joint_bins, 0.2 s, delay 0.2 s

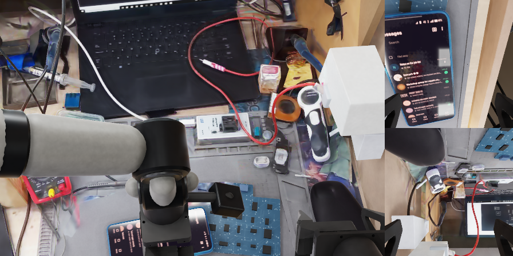R joints -61 88 -126 -138 -126 28 -50, 254 -182 127, 79 -1 -61, 3 100 2, 89. L joints -77 30 -98 -112 51 60 -22, 260 57 69, -18 1 -98, -98 -5 18, 89. Camera 16 38 821, 50 -4 -87, -8 -100 0

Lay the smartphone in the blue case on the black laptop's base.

128 128 128 128 128 128 128 252 114 103 114 145 161 128 147 252
